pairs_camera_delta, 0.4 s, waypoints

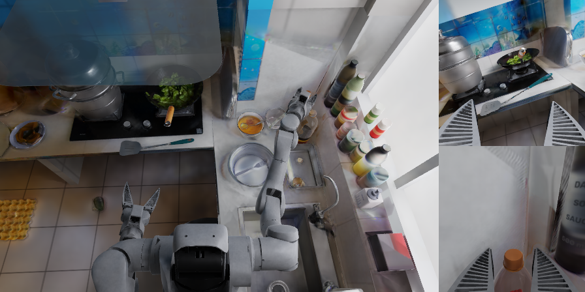R 444 -266 1354, 48 -58 66, 86 45 -23, 70. L -318 174 1116, -2 -67 74, 95 23 23, 119. Camera 1322, 2 -48 -88

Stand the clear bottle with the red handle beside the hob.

R: position x=+0 y=-1 z=+0 rotation rx=+0.1 ry=+0.0 rz=+0.0 grip=-40 | L: grip=-40
